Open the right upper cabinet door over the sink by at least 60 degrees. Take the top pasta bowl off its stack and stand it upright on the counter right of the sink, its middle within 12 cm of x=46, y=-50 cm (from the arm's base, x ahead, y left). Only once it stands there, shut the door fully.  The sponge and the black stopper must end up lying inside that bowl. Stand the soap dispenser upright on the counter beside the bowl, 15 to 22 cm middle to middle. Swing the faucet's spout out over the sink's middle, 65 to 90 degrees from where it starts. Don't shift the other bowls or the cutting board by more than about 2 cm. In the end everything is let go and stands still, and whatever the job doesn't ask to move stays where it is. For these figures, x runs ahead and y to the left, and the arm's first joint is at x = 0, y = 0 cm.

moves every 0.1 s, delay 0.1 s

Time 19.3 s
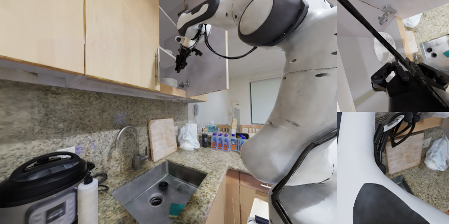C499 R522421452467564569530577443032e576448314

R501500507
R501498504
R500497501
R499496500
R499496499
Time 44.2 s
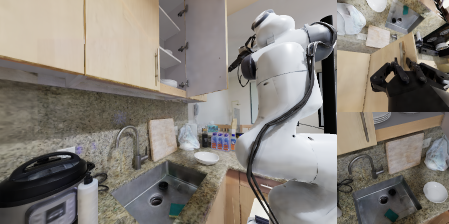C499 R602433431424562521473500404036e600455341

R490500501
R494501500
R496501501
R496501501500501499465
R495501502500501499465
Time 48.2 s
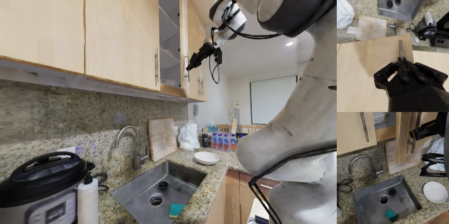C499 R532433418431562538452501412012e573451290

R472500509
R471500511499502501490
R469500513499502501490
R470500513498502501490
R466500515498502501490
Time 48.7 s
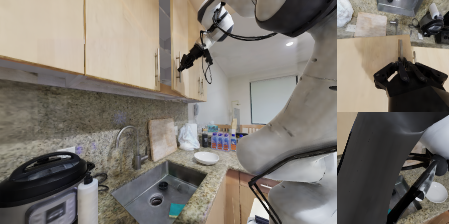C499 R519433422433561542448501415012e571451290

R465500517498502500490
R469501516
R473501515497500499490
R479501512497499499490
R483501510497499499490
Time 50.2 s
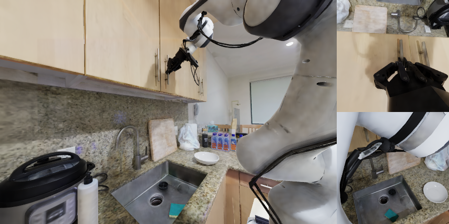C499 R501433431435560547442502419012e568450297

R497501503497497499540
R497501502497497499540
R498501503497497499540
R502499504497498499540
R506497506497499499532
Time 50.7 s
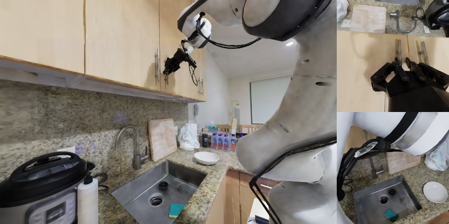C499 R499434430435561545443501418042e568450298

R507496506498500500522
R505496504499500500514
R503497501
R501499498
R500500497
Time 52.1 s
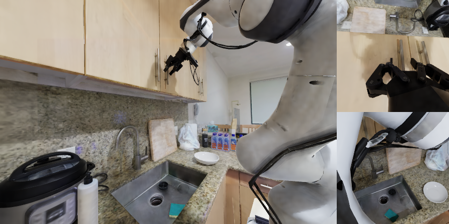C499 R504432430435562544443499418068e569450299

R527503477501499500510
R522504479
R517504482502498501512
R513505486502497502511
R510505489502497502510
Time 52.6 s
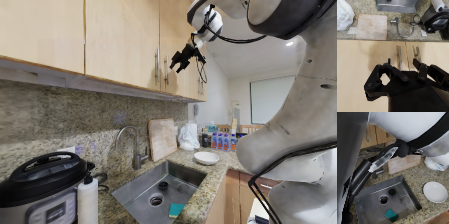C499 R513432424437564545441499419087e569451292

R507504490502496502500
R506503491503496502500
R505502491503496502500
R505502492503496502500
R504502492502496502500
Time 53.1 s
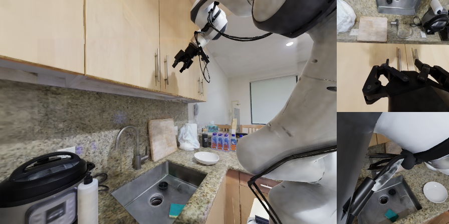C499 R517433421438564545441500419088e569452290

R502502494502496502500
R500502496502496503500
R498502497502496503500
R497502498502496503500
R497501498503496502500
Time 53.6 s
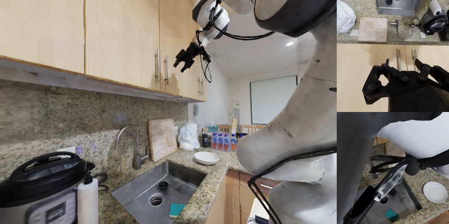C499 R518433420437564545442499419088e570452288

R497501498503496502500
R499501498502498502500
R499500499
hold
hold
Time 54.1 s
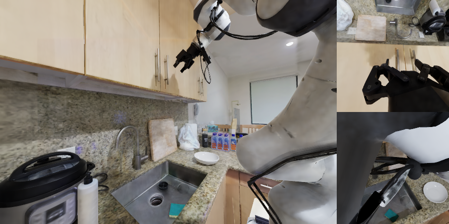C499 R518433419435562544444499417088e570453287

R500499502
R500499503
R500499503
R500500502
hold
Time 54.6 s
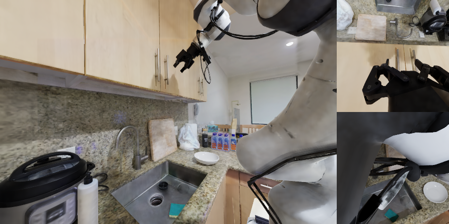C499 R518433420435562544444500417088e570453287

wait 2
R500505505499500499500e502498504
R503522516496501498500e506496511
R506548531491502496500e511492522
R508581548485503492500e517488537
R505615559479504487500e520485553
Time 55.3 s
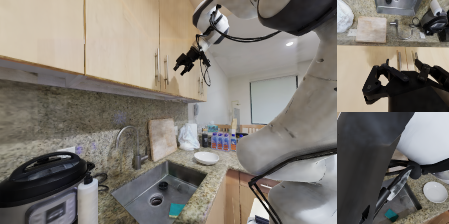C499 R519443425437566542442497418088e572452291

R501591546483503490500e516488545
R494610544481502487500e513490555
R489634538480501481500e509493563
R492605526485502484500e505496548
R484631520484499479500e499499559
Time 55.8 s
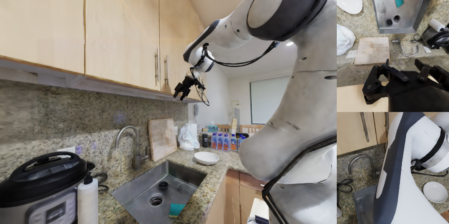C499 R517489441451584524441489420088e576448309

R480655508483496473500e490504567
R486620503487496478500e490504552
R480640492488493475500e480510560
R482652478489488471500e471516562
R489614481493491477500e476513546
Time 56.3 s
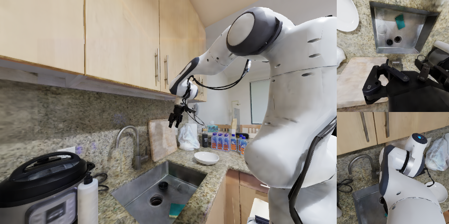C499 R510542439478598505447492416088e571450329

R486626468493487476500e467519548
R492628458495482474500e459524545
R498636446495478472500e451530543
R499598460497484479500e462524531
R502588460498484482500e462525526
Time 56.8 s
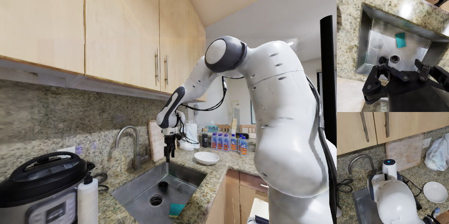C499 R505592419510599494468497405088e559457344

R508573465500485484500e466524519
R512563467500486485500e469521514
R510547475501490489500e476517510
R507526489501494493500e485511506
R505510502502498496500
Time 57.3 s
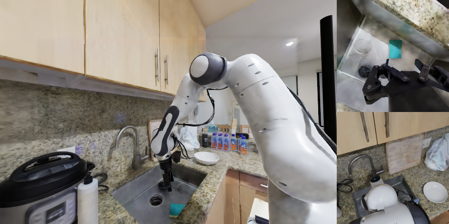C499 R507616405525597494486497401088e548465351

R505500508503500497500
R504497510503501498500
R503497508503501498500
R502497507503501498500
R501497506502501498500
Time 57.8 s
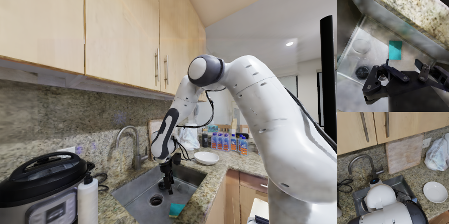C499 R508616406527596495487498401088e546466351

R500498504
R500498502
hold
hold
hold
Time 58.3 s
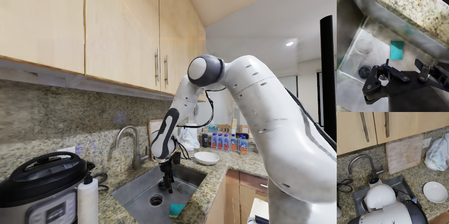C499 R508616407527596496486500401088e546466351

hold
hold
hold
hold
hold
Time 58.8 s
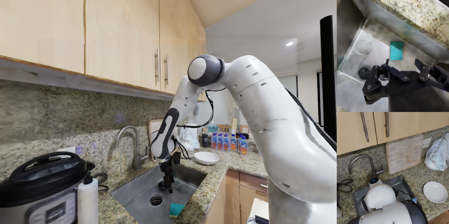C499 R508615407528596496486500401088e546466352

R504514501500501500500
R508528501500502500500
R511542502
R512552503501503501500
R511553503501503502500
R510552503501502502500
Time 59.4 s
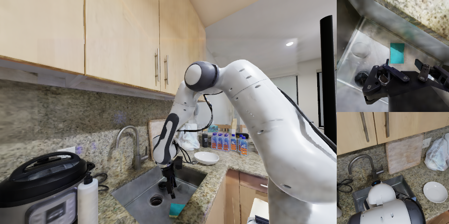C499 R513626407529595495483500401088e543471356

R508548503
R504537504
R503533504
R502528504
R501523504
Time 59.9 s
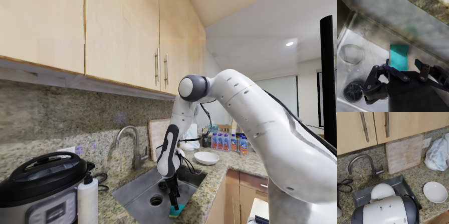C499 R516639406530595494483499402088e539478361

R500521503
R500519503
R500518503501501503500
R499514503
R499513503
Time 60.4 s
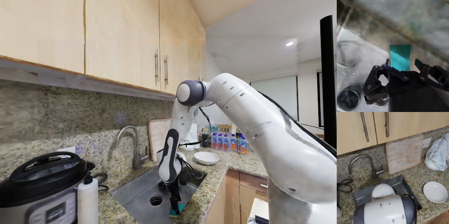C499 R518645406529595494482499402088e537482363

R499513503
R499514503
R500515503
R500513503
R499510503
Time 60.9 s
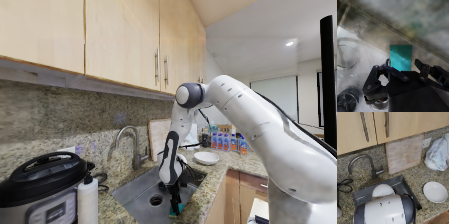C499 R518647406529595494482499402088e536484365

R498508503
R497506503
R498505502
R499504501501500501460
R499502500500500501460
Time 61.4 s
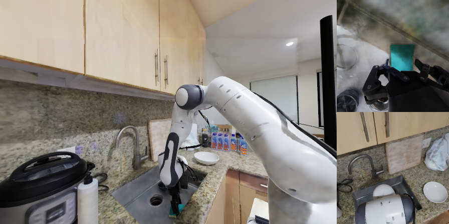C499 R518649407528596495482500402085e536485365

R499501499500500500460
R499500499500500500460
R499500499500500500460
R500500499500500500460
R500500499500500500460
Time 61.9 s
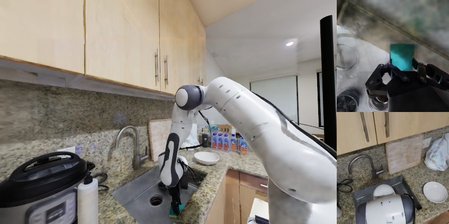C499 R518649407527596495482500402068e537484365

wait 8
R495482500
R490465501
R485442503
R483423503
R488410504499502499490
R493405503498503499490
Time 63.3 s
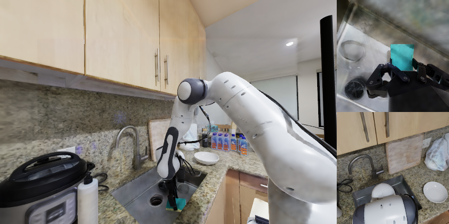C499 R511635410527596497483502402063e540477360

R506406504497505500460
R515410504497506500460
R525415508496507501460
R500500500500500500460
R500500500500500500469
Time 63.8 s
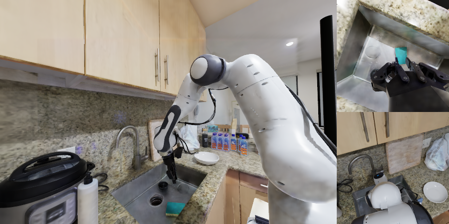C499 R513606418527596498474505404022e549464352

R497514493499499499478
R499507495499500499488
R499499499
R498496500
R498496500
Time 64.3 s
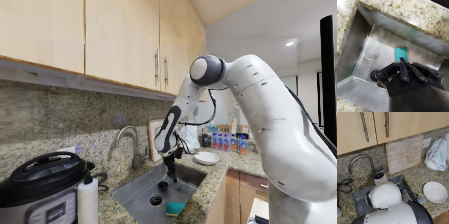C499 R513610416528596497475504403001e549465352

R497511496500498503531
R495525493500497505531
R497527491499497505528
R498536487498496506540
R498541486498495507540
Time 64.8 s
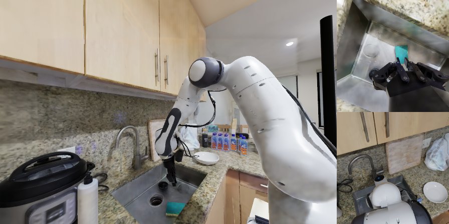C499 R511617415524597499476504403031e548467354

R497546484497494509540
R499535487497495507531
R500537489497496506539
R500537491497496506529
R500535492498496505520
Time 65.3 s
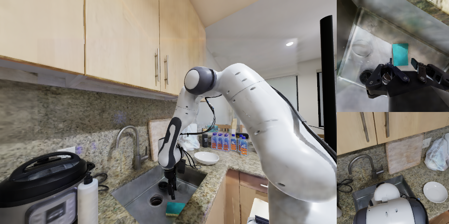C499 R510631412517598499480503402077e544473360

R502535493498497504511
R503532494498498503500
R504526497498498502500
R504522500498498501500
R503518502
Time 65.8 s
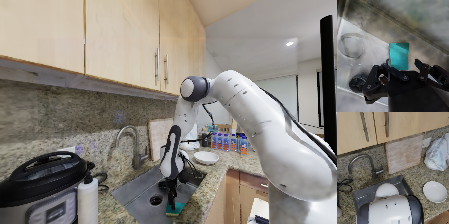C499 R511642409515599498481501402088e542479364

R502516504
R501512504
R502511505
R502511504
R503511504
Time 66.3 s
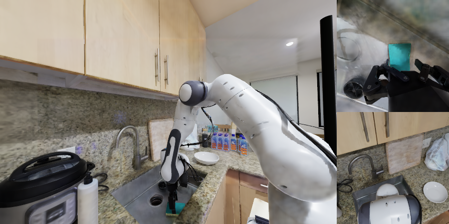C499 R511646409515599498481501402088e540482366

R503512504
R503511504
R502508504
R502506504
R502504504
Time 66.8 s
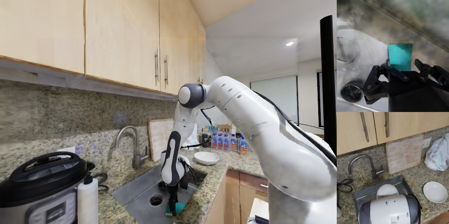C499 R512648409515599497481500402088e539484367

R502503504
R502502504500497501460
R502502504500497501460
R502502503500498501460
R501502501499499501460
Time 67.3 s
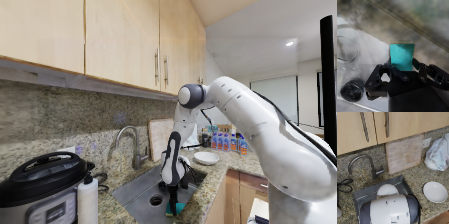C499 R512648410514599498483501402067e539484367

R501502500499500500460
R500502500499500500460
R500501499500501500460
hold
hold
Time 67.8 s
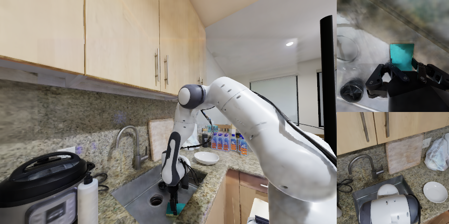C499 R512649410514599498483500401068e540484368

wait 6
R497483499
R495466500
R492442500
R491421499
R495406498
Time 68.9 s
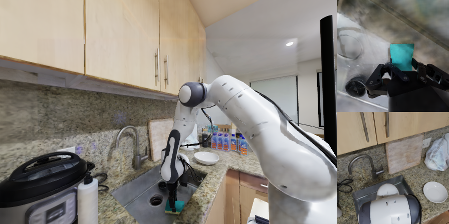C499 R509641412513599499482501402068e542479364

R502400498498501499490
R514401500498503499490
R523405503498504499490
R532411508498506499490
R536415511498507500490
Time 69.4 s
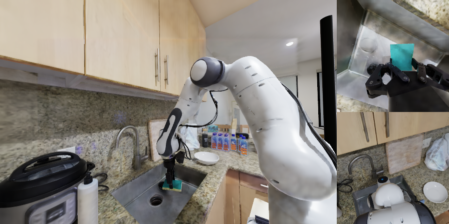C499 R510610418513599498476501403068e553464352

R542423517499508500490
R546429522499509500490
R552440530499510499490
R555450536498511499490
R558464542498511499490
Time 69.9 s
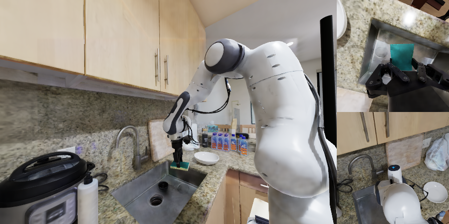C499 R525587429512599497463501407068e563456345

R559476545498511499490
R559487548498511499490
R558495550497510499490
R557500552497510499490
R556502554497510499490
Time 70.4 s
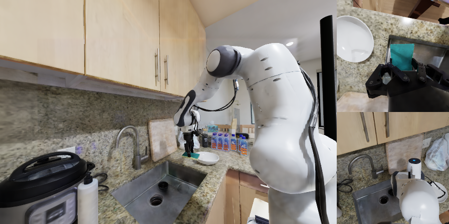C499 R548582447512599495449502414067e568458350

R556502555497510499490
R556501556497510500490
R556500556497510500490
R556500557497511500490
R556500558497511500490
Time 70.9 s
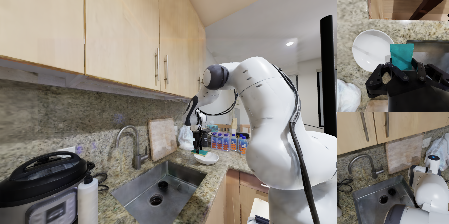C499 R570584467511599493436501423067e570467364

R556500559497510500490
R550499554498509500490
R545499549498508500490
R528497533498505500490
R515495520498502500490
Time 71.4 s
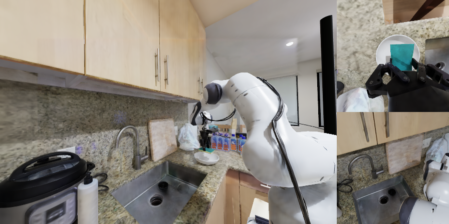C499 R588586485509599492427501432067e574478376

R505493510
R501491505
R501490502
R502490501
R502491500
